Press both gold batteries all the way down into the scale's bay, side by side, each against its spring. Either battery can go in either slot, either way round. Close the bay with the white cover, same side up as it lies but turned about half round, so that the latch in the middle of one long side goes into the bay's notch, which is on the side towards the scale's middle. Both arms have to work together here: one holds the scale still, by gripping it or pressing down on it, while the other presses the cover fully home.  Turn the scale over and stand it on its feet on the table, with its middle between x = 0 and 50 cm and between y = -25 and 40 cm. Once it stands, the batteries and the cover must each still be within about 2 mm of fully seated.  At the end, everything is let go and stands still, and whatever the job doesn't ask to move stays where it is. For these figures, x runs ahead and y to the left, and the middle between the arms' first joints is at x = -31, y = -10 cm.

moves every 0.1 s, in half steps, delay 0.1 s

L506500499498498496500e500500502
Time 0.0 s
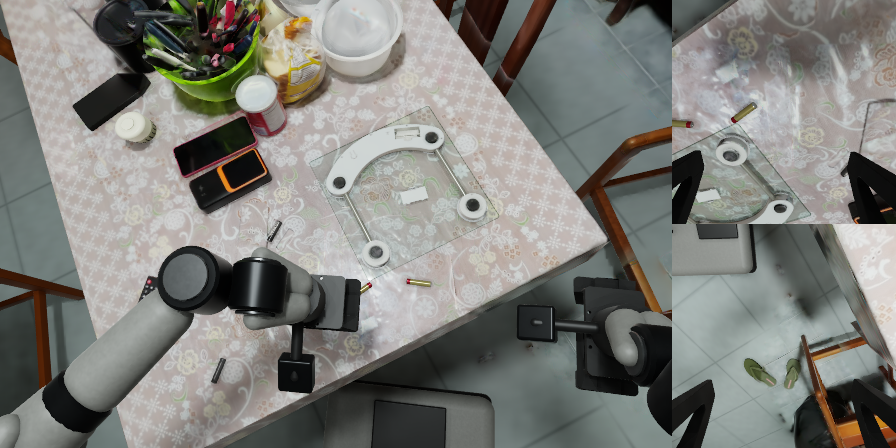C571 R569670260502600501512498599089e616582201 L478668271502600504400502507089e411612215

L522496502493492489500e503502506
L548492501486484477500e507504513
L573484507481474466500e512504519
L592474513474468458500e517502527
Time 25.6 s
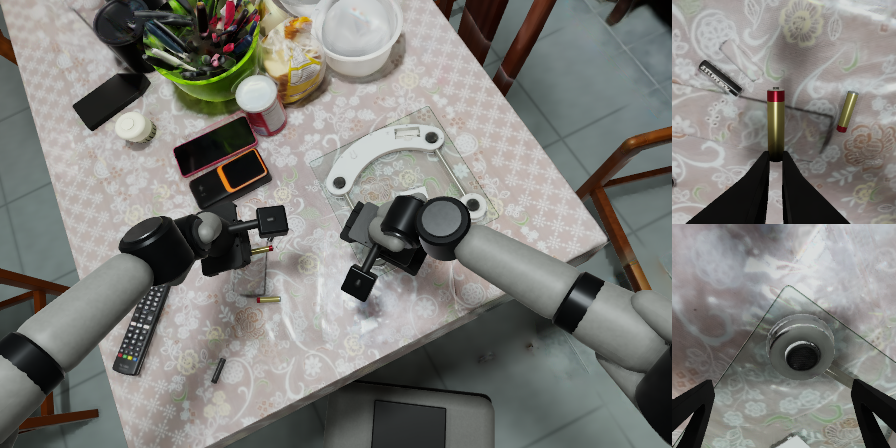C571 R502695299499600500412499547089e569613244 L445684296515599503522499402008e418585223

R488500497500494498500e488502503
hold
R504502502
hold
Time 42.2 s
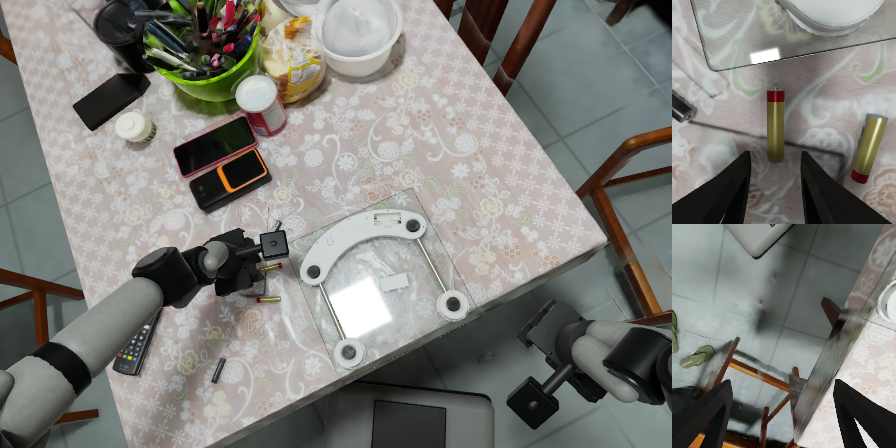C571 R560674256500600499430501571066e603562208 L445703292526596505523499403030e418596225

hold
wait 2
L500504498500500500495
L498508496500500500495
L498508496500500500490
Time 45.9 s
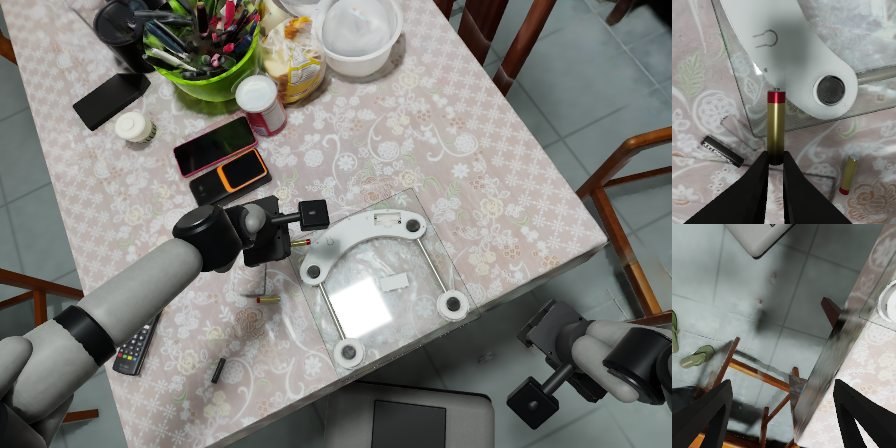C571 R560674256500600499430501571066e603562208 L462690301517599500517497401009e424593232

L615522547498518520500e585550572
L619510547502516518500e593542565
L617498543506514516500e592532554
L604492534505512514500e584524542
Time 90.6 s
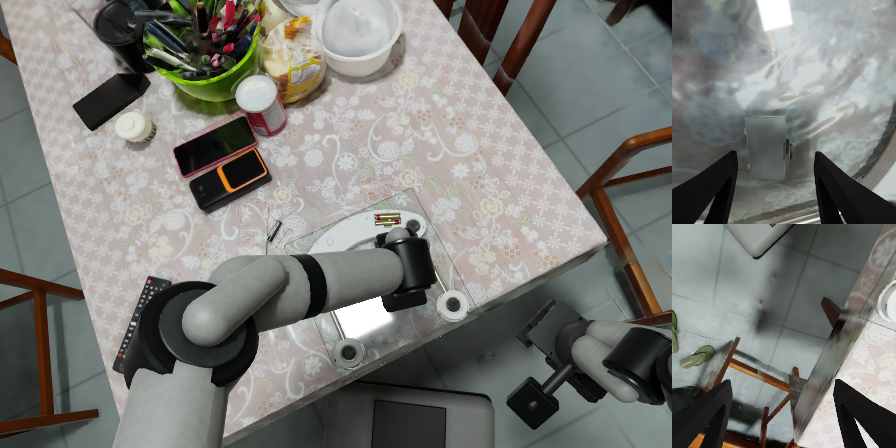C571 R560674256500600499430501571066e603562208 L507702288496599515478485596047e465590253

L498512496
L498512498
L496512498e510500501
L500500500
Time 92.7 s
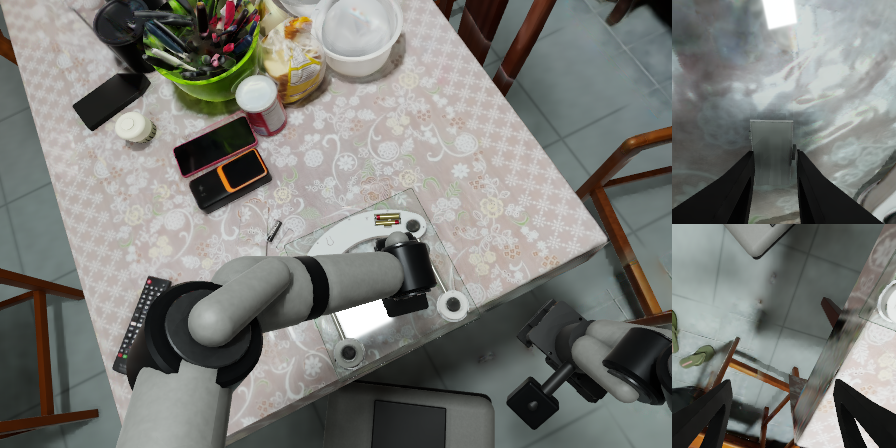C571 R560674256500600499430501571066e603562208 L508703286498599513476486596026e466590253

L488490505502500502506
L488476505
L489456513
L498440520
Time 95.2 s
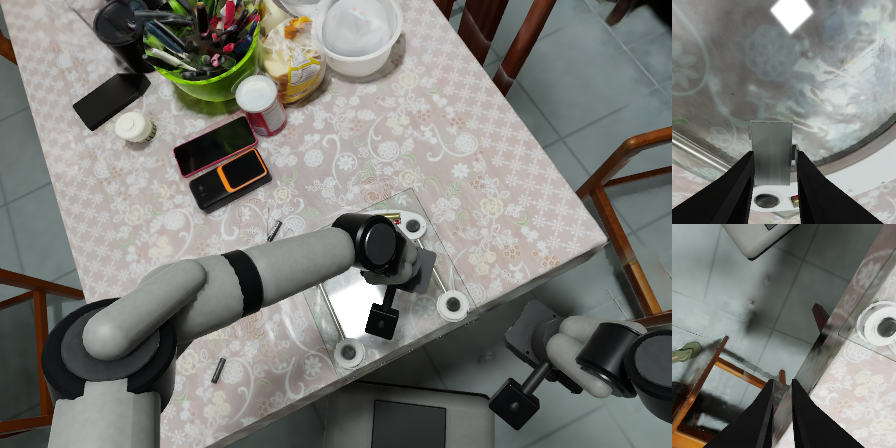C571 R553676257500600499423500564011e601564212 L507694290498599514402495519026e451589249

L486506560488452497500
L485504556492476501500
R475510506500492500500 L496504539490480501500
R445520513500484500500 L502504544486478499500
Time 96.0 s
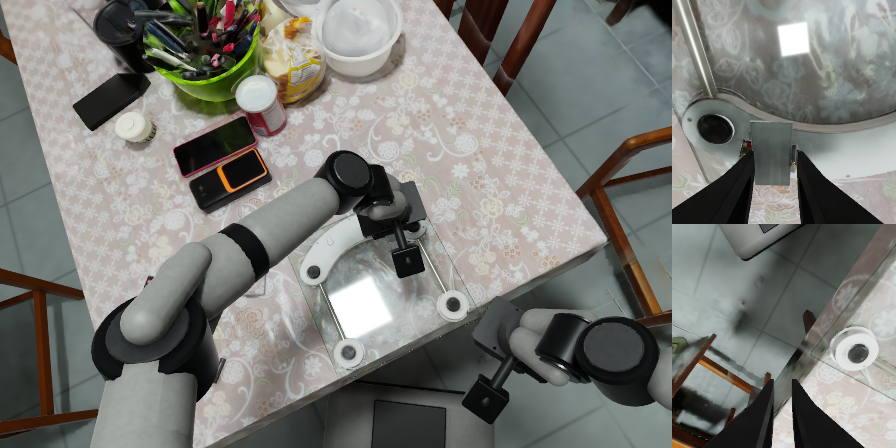C571 R543680259500600499417501555011e596569222 L505693310500600499405500469026e456597252

R437524512500482500500 L500508518492454503500
R433526516500482500500 L506510495497426506500
R435524514500482502500 L499506488497430506500
R435526512500482502500 L484502498497428508500
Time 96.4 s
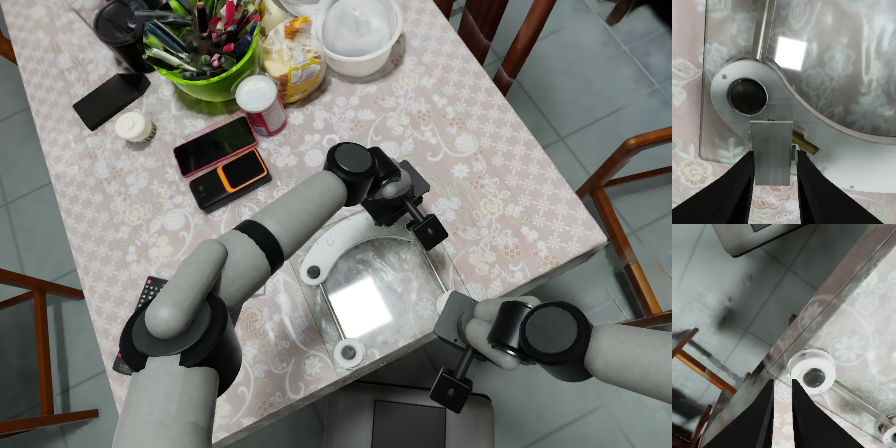C571 R531685263501600499411501546011e590575231 L507694314503600495423499437026e459599253

R439528512500482500500 L484504498497424508500
R437524510500482500500 L491504493497432508500
R458512502498488502500 L497504492498462504500
R468514503500490502500 L500504496500468504500
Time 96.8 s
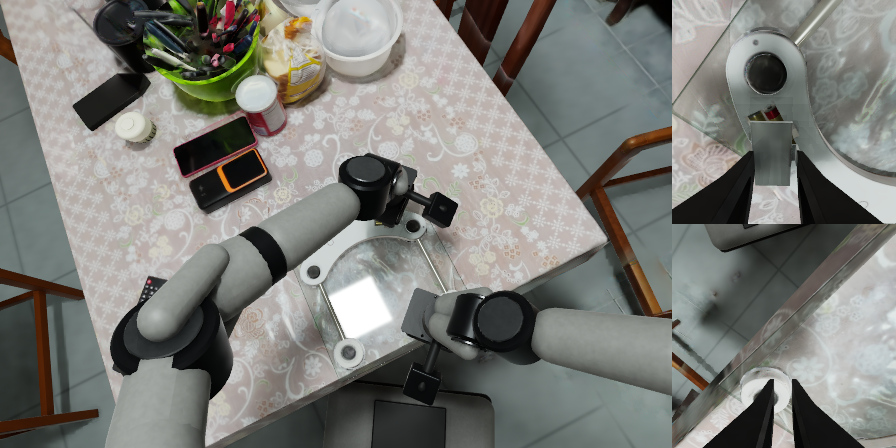C571 R521690265501600500407501536011e583581237 L504694315501600495461496408026e458600253

R473518507500490500500 L500502498500462504500
R473520507500492500500 L502504498498460504500
R470514501498492502500 L506504495498468500500
R476510502500492502500 L504502498498476500500
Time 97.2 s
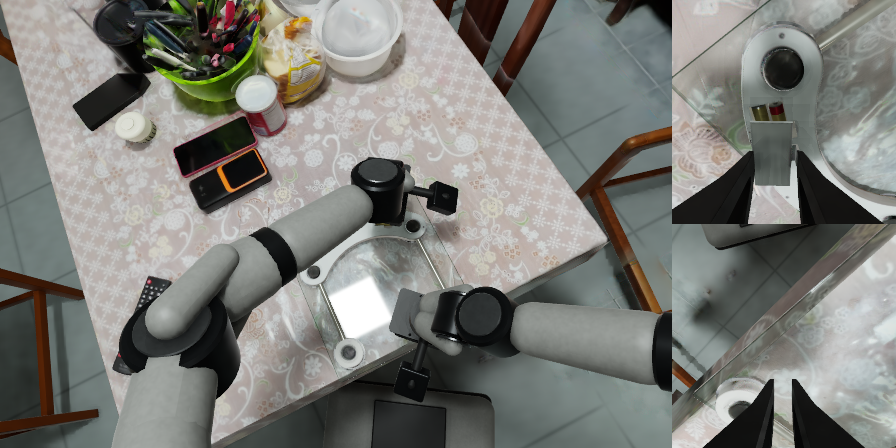C571 R517694266501600499405501531011e580584239 L504694315501600495484495401026e459600253

R482508504500494500500 L500502498500480502500
R482506502500494502500 L498502498500482504500
R484506502 L502504496498484502500
R484504504500496502500 L504502498498486500500
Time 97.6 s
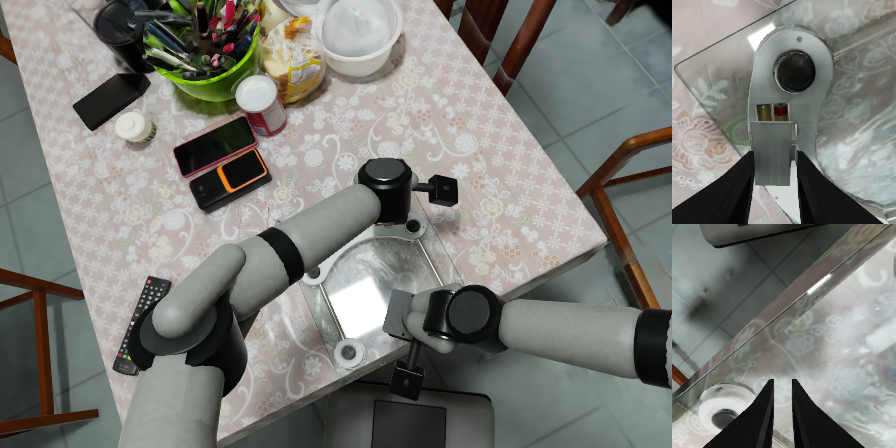C571 R515696267501600500404501528011e578586241 L504694315500600495497495400026e460601254

R486502503 L500506498500490500500
R488498503 L496512498
R490498501 L496510496
R490498501 L496506498
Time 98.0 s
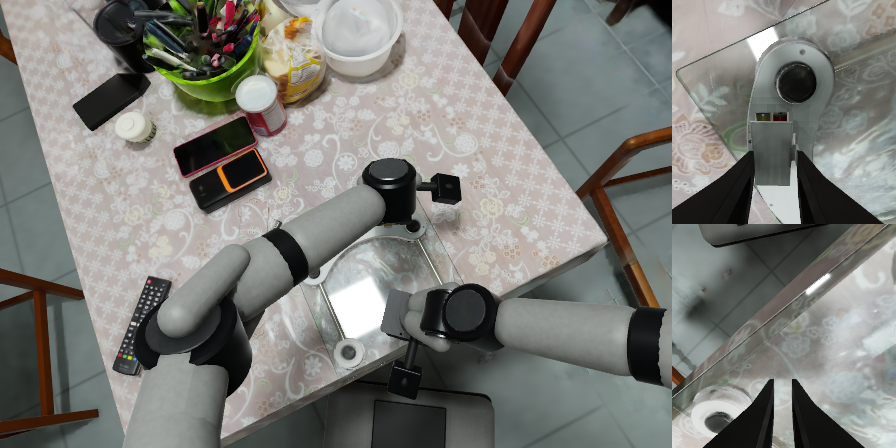C571 R515696267501600499404501527011e577587241 L505695314502600495502495400026e461602254

R490498501
R494498501
hold
hold
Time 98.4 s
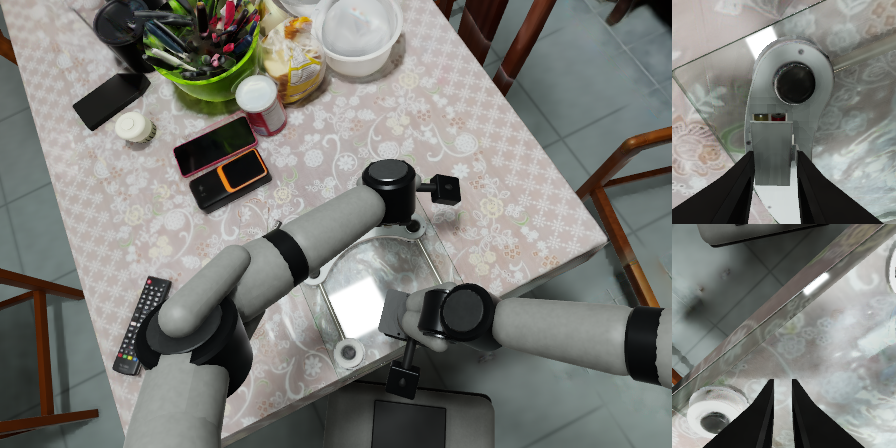C571 R514696267501600499404501527011e577587241 L505695314502600495502495400026e461603254

hold
hold
hold
hold
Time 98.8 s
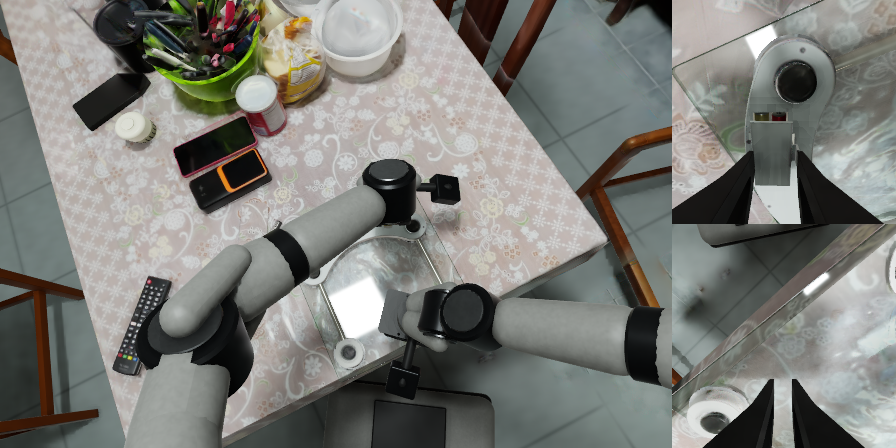C571 R514696267501600499404501527011e577588241 L505695314501600495503495400026e461603254

R496514504 L494508499
R495528507 L490514499500500502500
R492528503 L490516499
R494524497 L494512501
R498522496 L500510500
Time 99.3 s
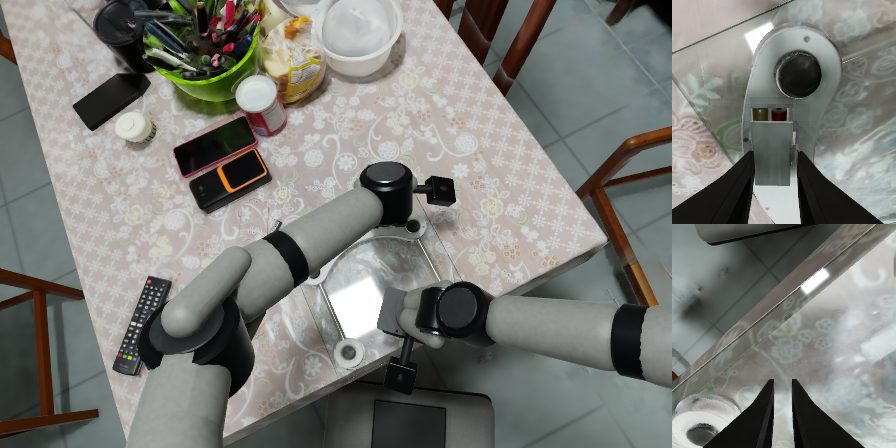C571 R513700268501600500404501527011e575591242 L503697314500600494504494400026e461604254

R502518496 L502506500
R503512494 L502504500
R505510489 L502504502
R509512489 L502504502
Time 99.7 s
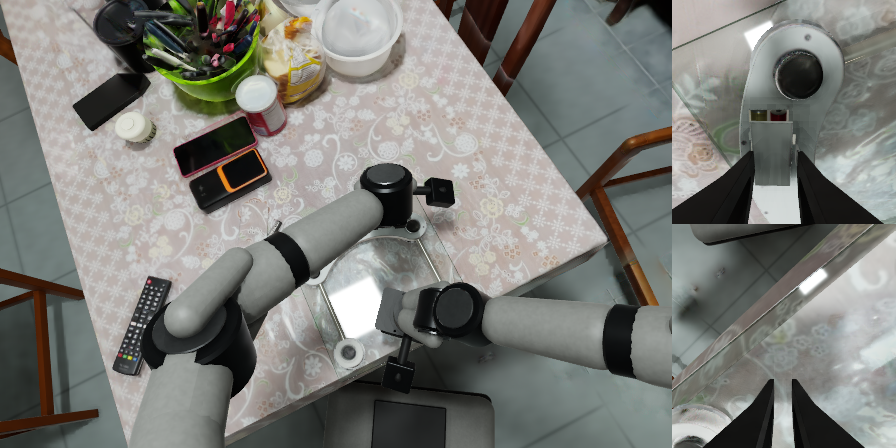C571 R512702268500600500404500527011e575593242 L503698314500600494504494400026e461604254

R511514487 L502504500
R511512489 L502504500
R511512489 L500504500
R509508493 L500504500
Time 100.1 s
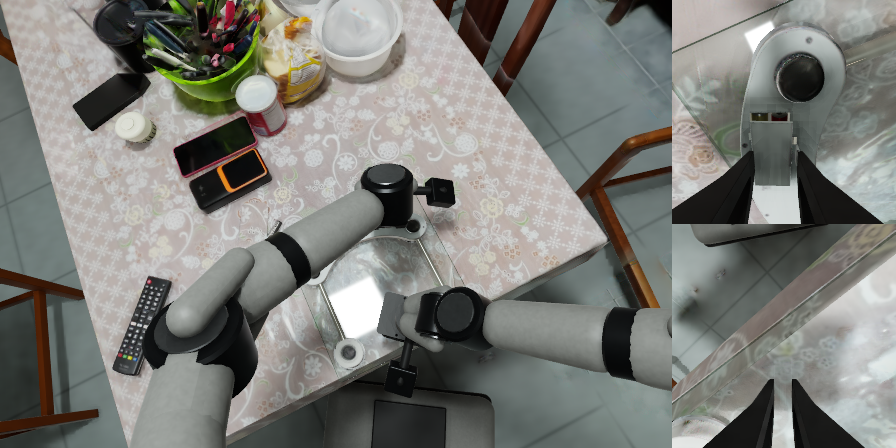C571 R513704267500600500403500526012e575593242 L503698314500600495504495400026e461605254

R510508495
R508508495
R507508493
R507508493
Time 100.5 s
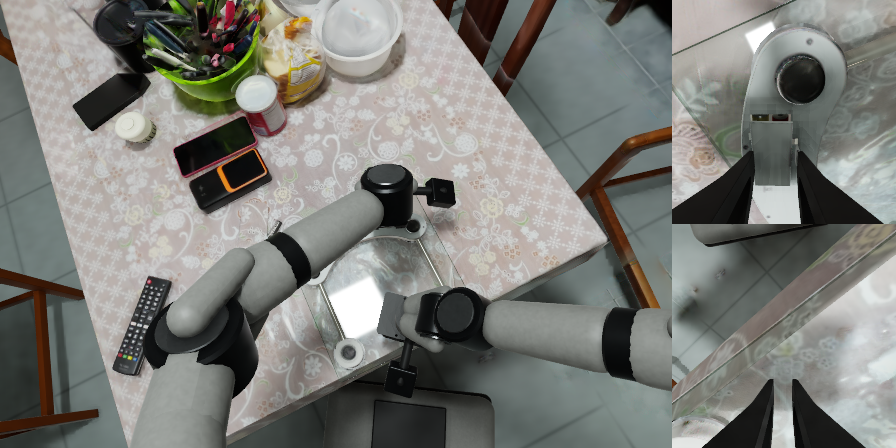C571 R513704267500600500403500526012e575593242 L504699314500600495503495400026e462605254

R507508493
R507508493
R507508493
R507508493 L500502500498500500514
R507508493 L500502500498500500510
R507508493 L500500500500500500506
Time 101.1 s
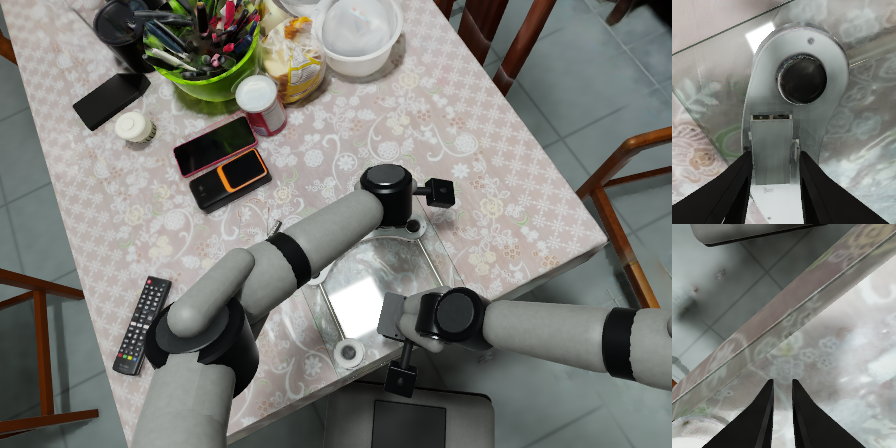C571 R513704267500600500403500526012e575593242 L503699314500600495503495400032e462605254

R507508493 L504494500
R508508495 L502496502
R508508495
R507508493 L498490500
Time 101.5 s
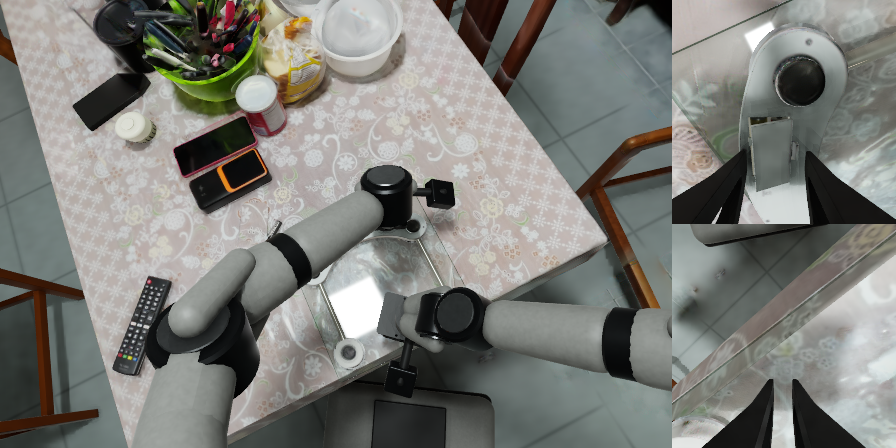C571 R513704267500600500403500526012e575593242 L503699314500600495503495400036e462605254

R507508493 L500480500
R507508493 L502482502506500501500
R507508493 L505482508512498501500
R507508493 L502494504508498501500
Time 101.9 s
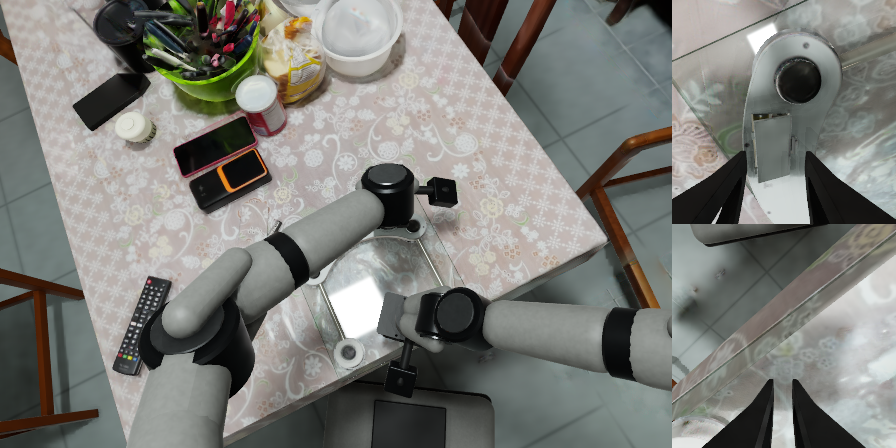C571 R513704267500600500403500526012e575593242 L505697314501600497503497400036e461604253

R507508493 L496504500
R507508493 L496508498500500502474
R507508493 L496508500500500502474
R507508491 L498508498500500500485
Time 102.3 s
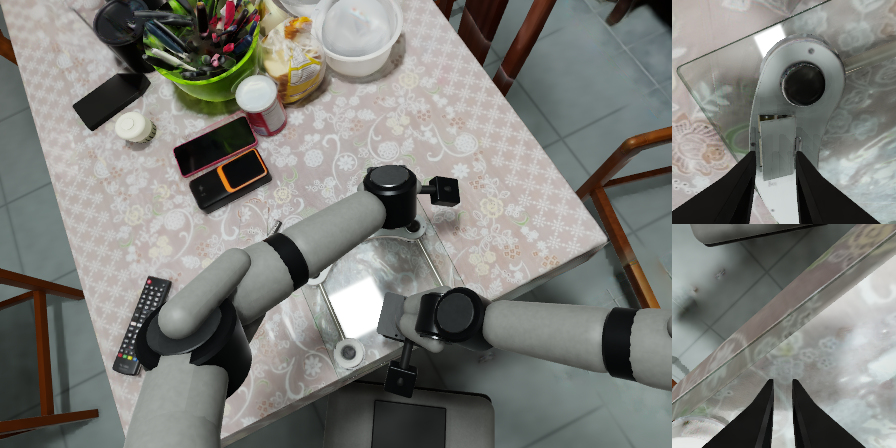C571 R513704267500600500403500526012e575593242 L505696315501600499503499400016e460604253

R507508491 L498506500
R507508493
R508508495
R507508493
R507508493
R507508493
R507508493
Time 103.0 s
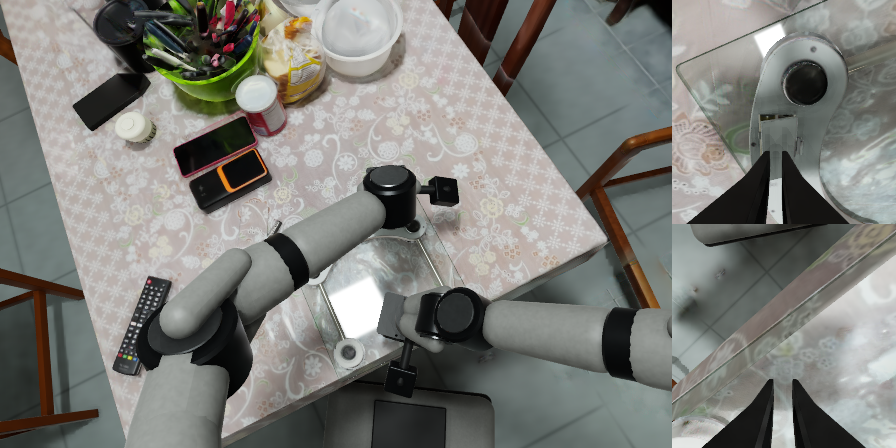C571 R513704267500600500403500526012e575593242 L505697315501600499503499400007e460604253

R507508493
R507508493
R507508493 L500506500
R507508493 L500510498
R507508493 L500514496
R507508493 L499516494
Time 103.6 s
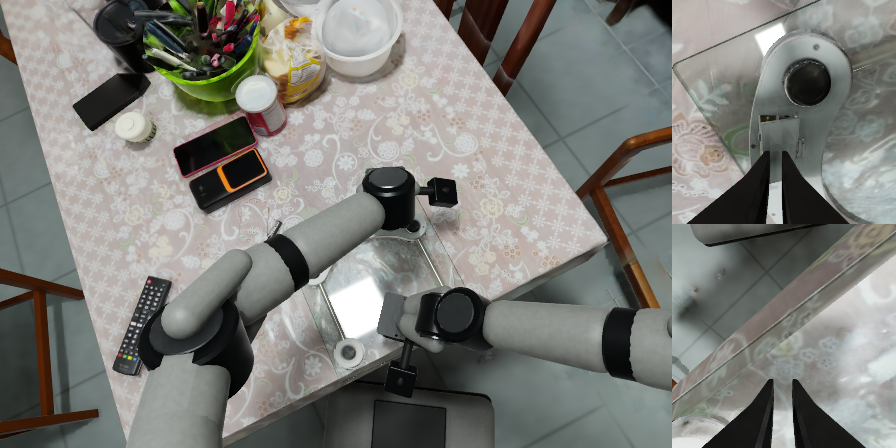C571 R513704267500600500403500526012e575593242 L504698315500600500503500400007e460605253

R507508493 L499518492
R507508493 L499520490
R508508495 L499518490
R507508493 L497516490
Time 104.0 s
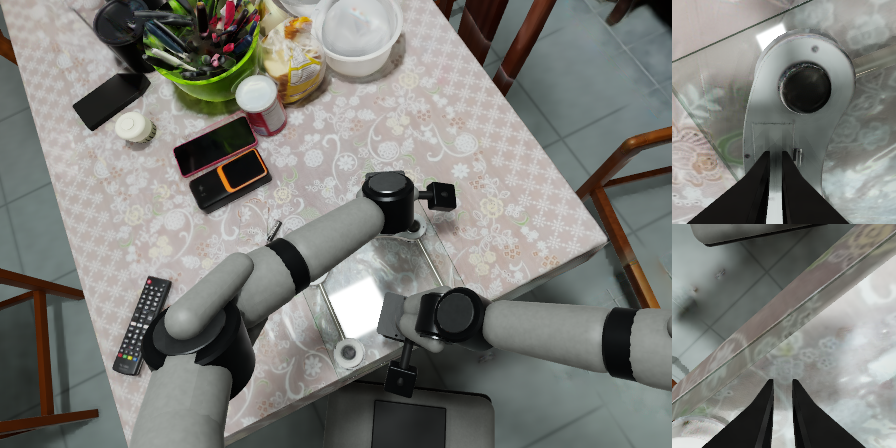C571 R513704267500600500403500526012e575593242 L504700314501600500503500400007e460606253

R507508493 L497518488
R507508493 L495520486
R507508493 L496522484
R507508493 L498524482
R507508493 L496526480
R507508493 L496530478
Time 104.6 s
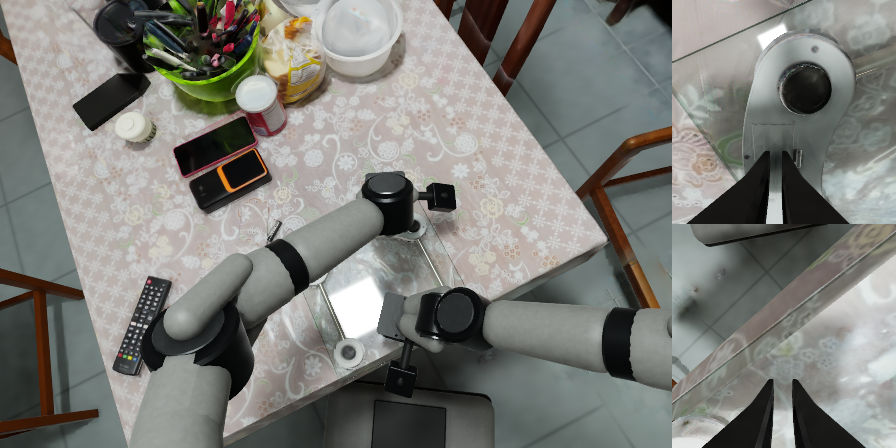C571 R513704267500600500403500526012e575593242 L504700314501600501503501400007e460606253

R507508493 L494530478
R507508493 L496530478
R507508493 L496530478
R507508493 L496530478
R507508493 L494530478
R507508493 L494530478
R507508493 L496530478
R507508491 L496530478
R505508491 L496530478
R510488499 L497510488
R515468505500504498500 L500492500
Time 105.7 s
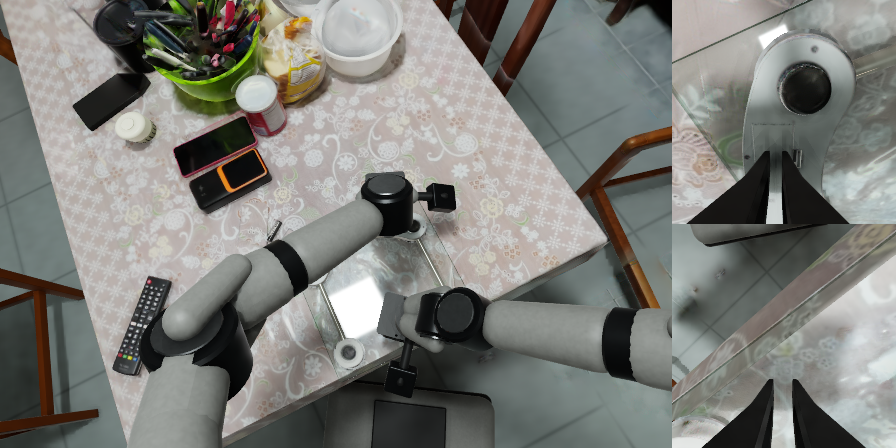C571 R513704267500600500403500526012e575593242 L504701314501600502503502400007e460607253

R519464508498510500532 L498486500
R525468512498516498532 L496480498
R533468511498522500521 L491466495498488500540
R535462511498526500500 L483452492498474500540
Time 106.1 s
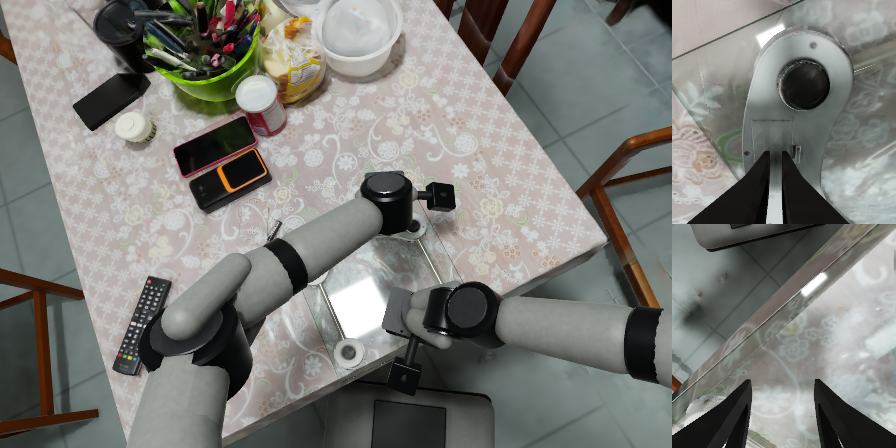C571 R515698267498600498405499531042e578589241 L504699314501600500504500400014e459606253

R538460516500524500500 L467464491500468500540
R534466517500520498500 L457482494500470500527
R527476509498516498500 L459498492498476502516
R521478510498514500500 L469506493498482502505
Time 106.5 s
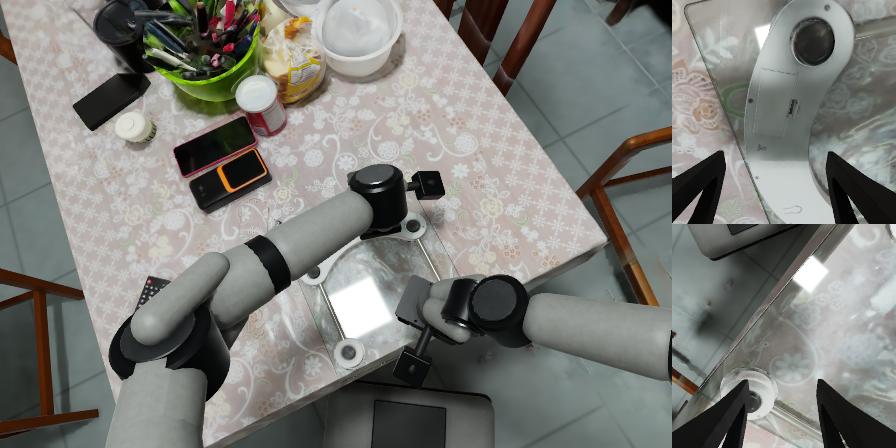C571 R520692270497600498410498544044e583584238 L497693313500600500522500402064e455603252

R521478508498512500500 L481512490498486500500
R521480508500512498500 L487512491500488498500
R517484506500510498500 L485510493500490498500
R514486503500508498500 L487508493498492500500
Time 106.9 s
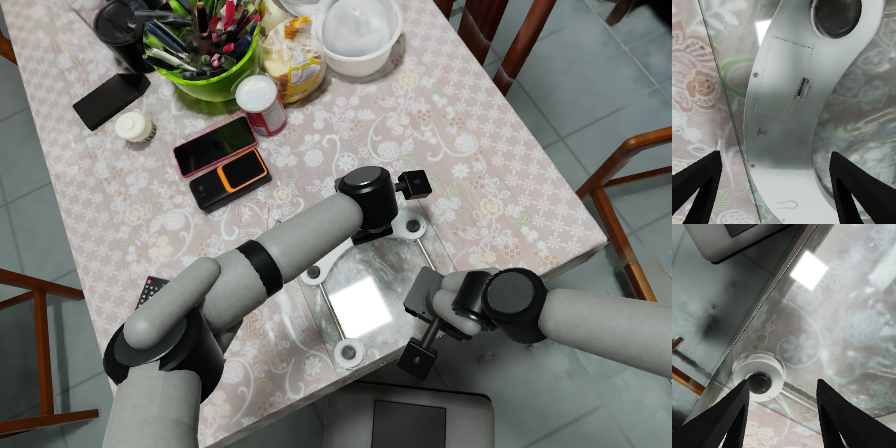C571 R522688271496600498413498550044e585582236 L494696312500600501530501405066e453605251

R515488505498508498500 L489506493498492500500
R515488505498508498500 L491504495498492500500
R513488505500508500500 L489506495498492500500
R514488503500508500500 L489506495498492500500
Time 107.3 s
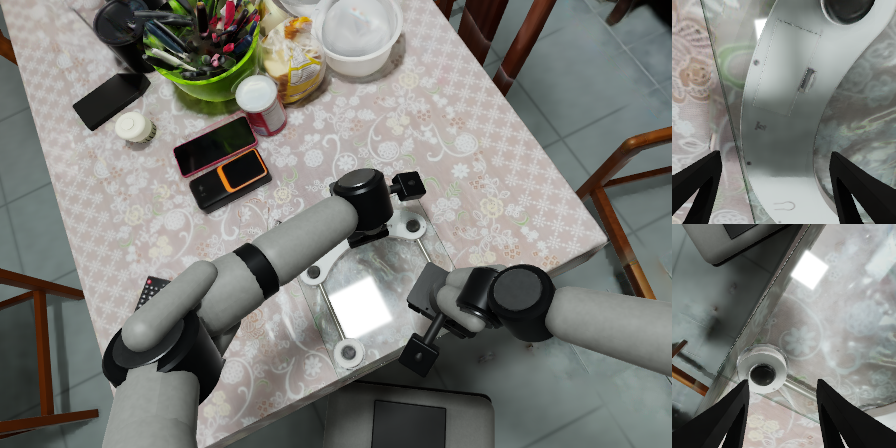C571 R524686272496600497415498553044e586581236 L492697312500600500533500406066e452607251

R510492503 L491504495500494500500
R506494503 L494500497
R504496502 L496498496
R506496501 L500496498
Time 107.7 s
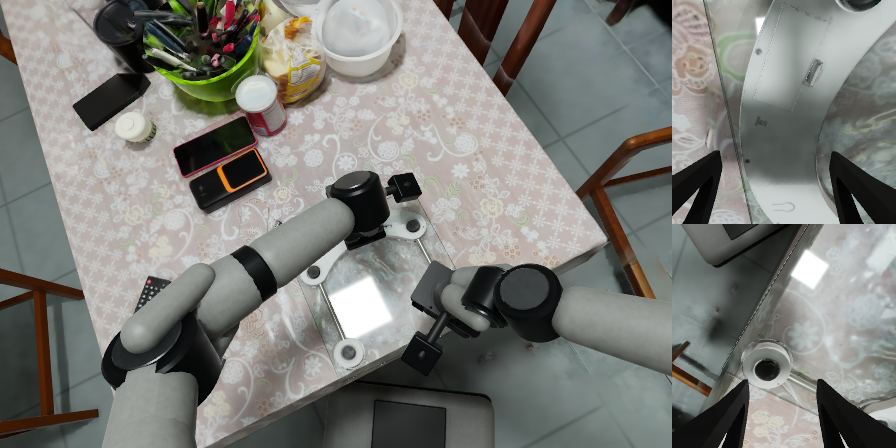C571 R525685272495600497416498554044e587580235 L491698311500600501535501406066e451608250

R506498501 L500496498
R506498501 L500496498
hold
hold
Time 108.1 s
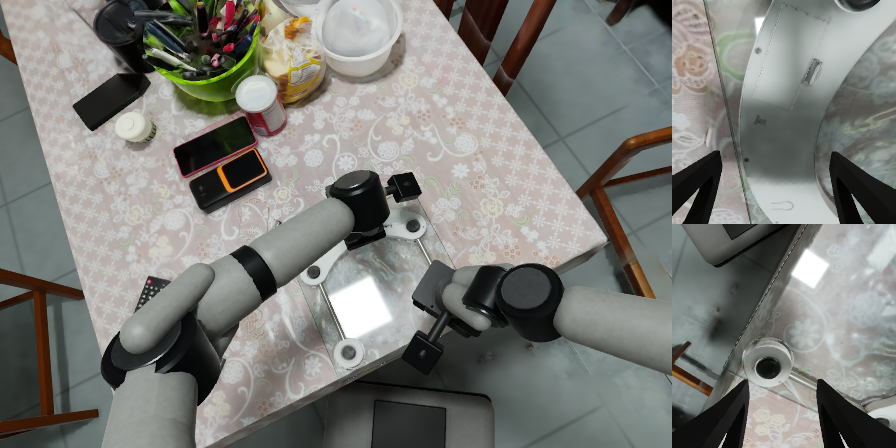C571 R525685272495600497417498555044e588579235 L491698311500600501536500407066e451607250

hold
R517470514498516500500
R533440527498530504500
R542422542500536504500
R540428538500536502500
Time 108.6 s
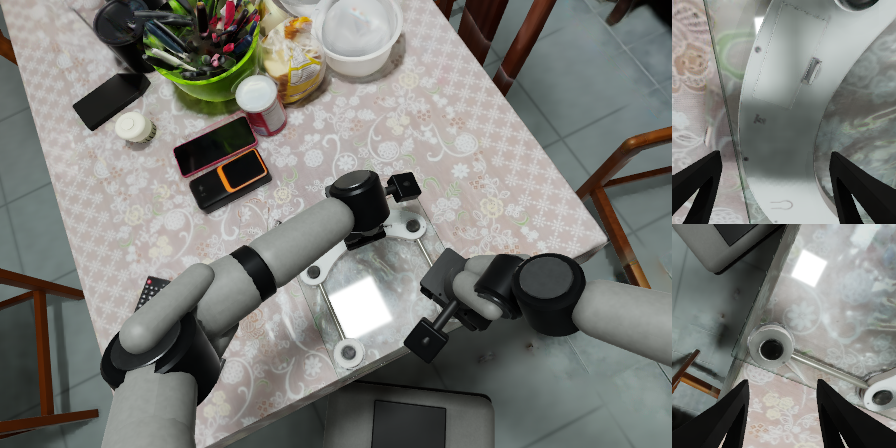C571 R528678276493600497425496566044e590576232 L491698311500600500536500407066e451607250

R528430536498536504500
R520424540498536504500
R515420547500538504500
R509420547500538504500
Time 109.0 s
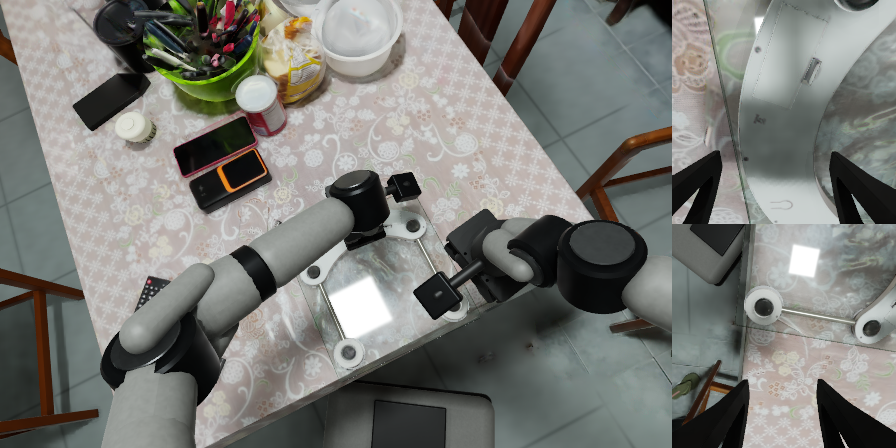C571 R533663284489599499445495583044e593569227 L491698311500600500536500407066e451607250

R496424547500538504500
R488426547501538506500
R482432546500536504500
R470436541500532504500
